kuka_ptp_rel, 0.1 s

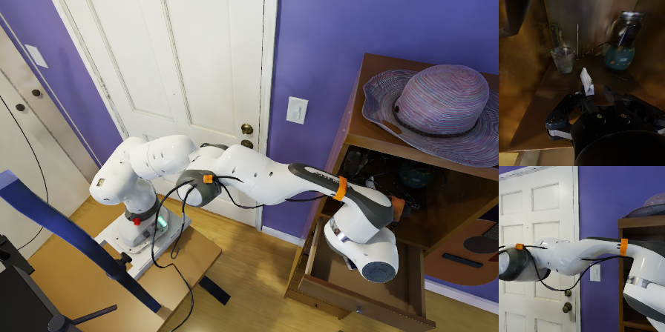R joints -67 59 -18 -50 83 95 70, 720 425 -340, -16 90 -41, 98 20 6, 50. Camera 651 -211 404, -37 53 -76, 82 57 0

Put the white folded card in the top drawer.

PTP_REL {A1 0.67, A2 -0.10, A3 0.03, A4 -0.50, A5 0.20, A6 0.62, A7 -0.16}
GRIP(50.1)
